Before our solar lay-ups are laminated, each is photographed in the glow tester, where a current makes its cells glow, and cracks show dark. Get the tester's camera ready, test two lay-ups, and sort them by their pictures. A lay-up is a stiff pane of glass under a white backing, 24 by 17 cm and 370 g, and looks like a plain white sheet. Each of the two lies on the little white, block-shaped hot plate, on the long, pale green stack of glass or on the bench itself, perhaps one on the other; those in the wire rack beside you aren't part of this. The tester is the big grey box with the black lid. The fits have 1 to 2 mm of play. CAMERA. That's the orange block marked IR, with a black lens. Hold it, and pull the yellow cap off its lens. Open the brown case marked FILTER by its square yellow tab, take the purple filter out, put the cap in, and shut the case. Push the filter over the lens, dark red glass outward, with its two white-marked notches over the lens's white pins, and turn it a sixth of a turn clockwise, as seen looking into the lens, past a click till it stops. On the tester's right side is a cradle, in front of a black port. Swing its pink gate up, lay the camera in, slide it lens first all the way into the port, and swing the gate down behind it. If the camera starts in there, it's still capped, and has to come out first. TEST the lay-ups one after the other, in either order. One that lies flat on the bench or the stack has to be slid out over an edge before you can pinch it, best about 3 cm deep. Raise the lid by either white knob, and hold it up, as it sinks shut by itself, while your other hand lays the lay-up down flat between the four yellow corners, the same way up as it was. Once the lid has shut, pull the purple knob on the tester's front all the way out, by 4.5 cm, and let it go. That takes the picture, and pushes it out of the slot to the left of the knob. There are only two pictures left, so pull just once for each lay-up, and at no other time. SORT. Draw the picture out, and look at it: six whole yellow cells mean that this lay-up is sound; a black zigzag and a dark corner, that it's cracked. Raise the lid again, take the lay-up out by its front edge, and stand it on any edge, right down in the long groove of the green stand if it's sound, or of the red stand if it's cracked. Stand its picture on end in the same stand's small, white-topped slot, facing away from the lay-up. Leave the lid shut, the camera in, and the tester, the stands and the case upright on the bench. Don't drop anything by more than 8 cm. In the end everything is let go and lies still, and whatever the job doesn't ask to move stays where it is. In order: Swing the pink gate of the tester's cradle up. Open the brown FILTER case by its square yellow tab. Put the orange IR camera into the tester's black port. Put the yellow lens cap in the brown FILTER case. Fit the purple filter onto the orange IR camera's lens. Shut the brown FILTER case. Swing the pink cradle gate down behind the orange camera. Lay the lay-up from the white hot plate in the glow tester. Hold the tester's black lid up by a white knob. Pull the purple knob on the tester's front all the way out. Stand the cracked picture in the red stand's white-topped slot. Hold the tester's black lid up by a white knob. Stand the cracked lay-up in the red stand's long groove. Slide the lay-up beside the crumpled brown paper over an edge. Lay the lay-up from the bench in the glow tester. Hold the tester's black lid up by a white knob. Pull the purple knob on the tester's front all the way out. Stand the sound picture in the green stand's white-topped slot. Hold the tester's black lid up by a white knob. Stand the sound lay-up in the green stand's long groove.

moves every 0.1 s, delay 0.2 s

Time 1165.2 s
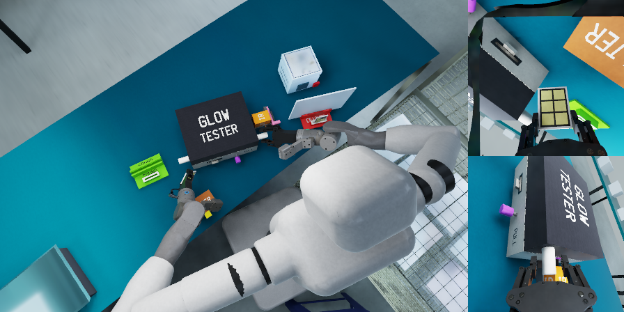C573 R530788354413546521479429567039e657720325 L459791314484579560455548425049e445696211

L488499502499503504490
L486500501498504504490
L482499501498504505490
L482498502498505505490
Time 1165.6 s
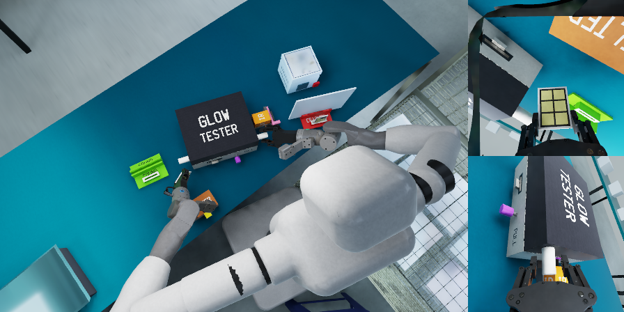C573 R530788354413546521479429567039e657720325 L453791315484579559447543427049e445694211

L482498502498505505490
L486498502499502504490
L488499502499503504490
L486499502498504505490
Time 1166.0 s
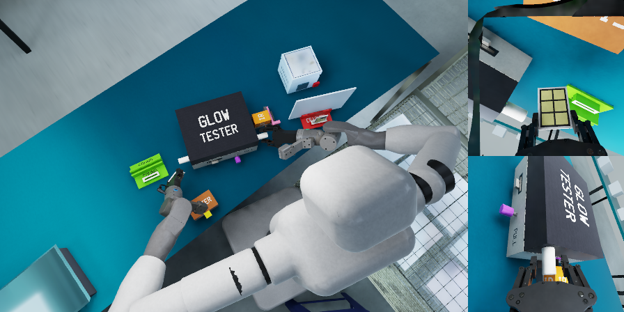C573 R530788354413546521479429567039e657720325 L447790315483580557440537430049e445693211

L482498502498504505490
L482498502498505505490
L482498502499505505490
L488499501500502503490
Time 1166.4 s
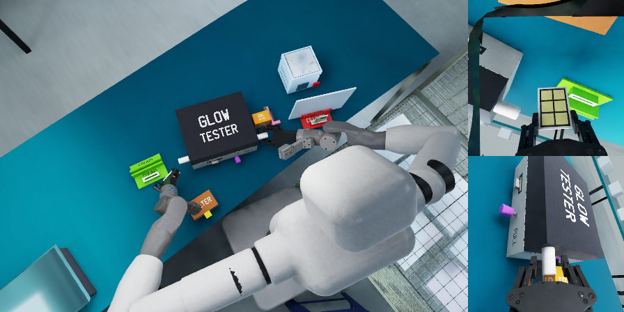C573 R530788354413546521479429567039e657720325 L442790316482581556433532433049e445693211

L488500501499503504490
L486500502498505505490
L483499503498505506490
L483499504499505506490
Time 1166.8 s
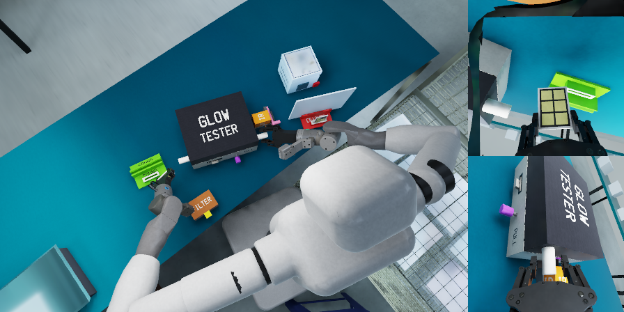C573 R530788354413546521479429567039e657720325 L438790316480580556427526437049e444692211

L486499503499504504490
L485500503499504505490
L485500504499505506490
L486501503498505505490
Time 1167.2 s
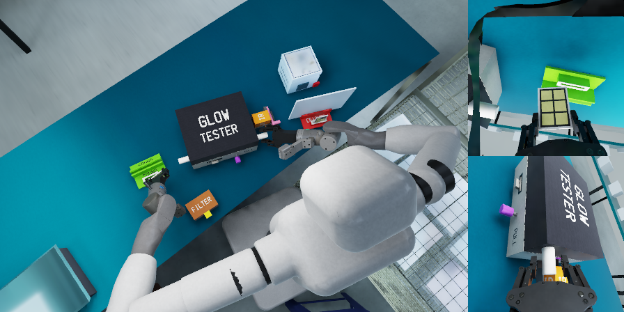C573 R530788354413546521479429567039e657720325 L432790317479580556421519442049e444693212

L487501503499504505490
L487500503499503505490
L492501502499502503490
L493501502500502502490
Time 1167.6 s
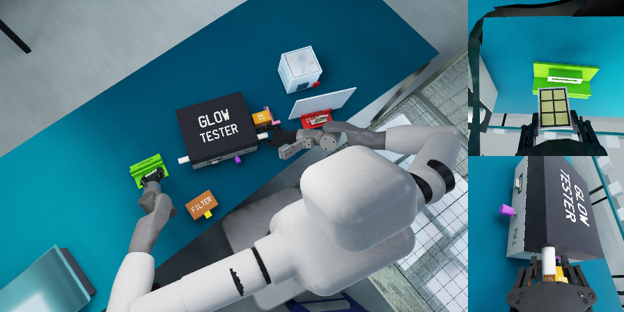C573 R530788354413546521479429567039e657720325 L427790318476580556415511448049e444694212

L492501502500503503490
L491502501499503503490
L493502501499502502490e502507499
L493502501499502502490e502507499
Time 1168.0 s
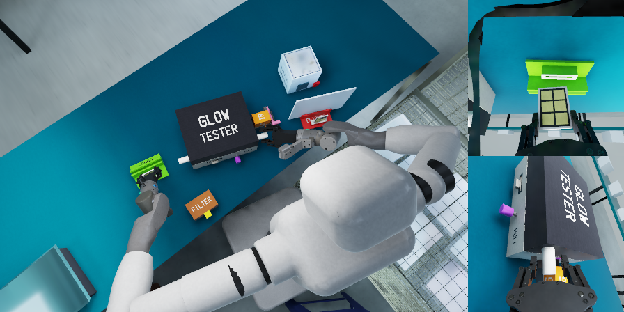C573 R530788354413546521479429567039e657720325 L424790319475579556413507451049e444695213

L494502501500502502490
L494502501500502502490
L495502501499501502490
L495502501499501502490
